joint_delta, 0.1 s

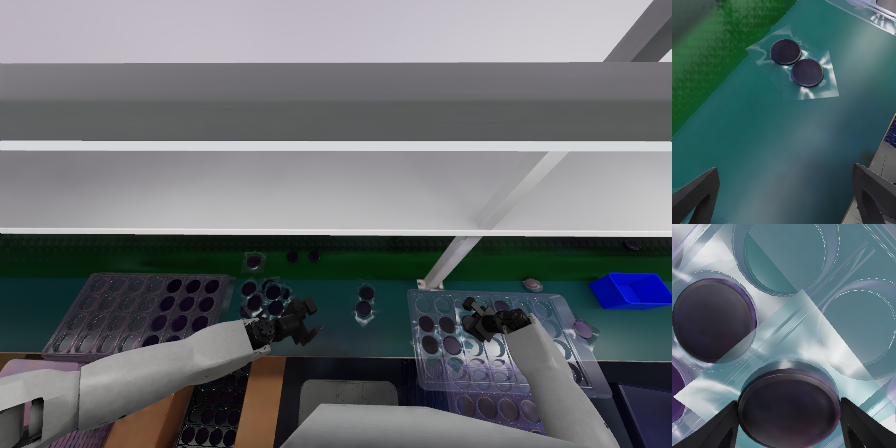R joints 13 -25 -5 72 31 -19 53, 370 -445 51, 20 20 -96, 71 -70 0, 63. L joints 20 61 -80 -105 40 7 -4, 350 143 194, 41 -59 -70, -82 -58 0, 84. Torso joints -30. Base. Camera 164 59 1012, 56 2 -83, 2 -100 -1

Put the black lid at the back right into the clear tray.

R495499500493500502500488 L500500500500500500500501 B500500500
